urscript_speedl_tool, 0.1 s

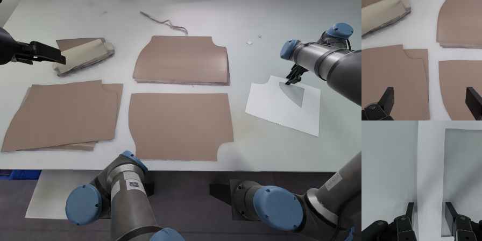R 610 732 538, 0 100 0, -36 0 -93, 41. L -369 323 308, 1 87 49, 100 0 -1, 88. Camera 746, -1 93 37, 100 1 0

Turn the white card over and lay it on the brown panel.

speedl(in_tool([0.000, 0.000, 0.000, 0.00, 0.00, 0.00]), a=5) # right
rq_move(251) # right
speedl(in_tool([0.000, 0.000, 0.000, 0.00, 0.00, 0.00]), a=5) # left
rq_move(0) # left
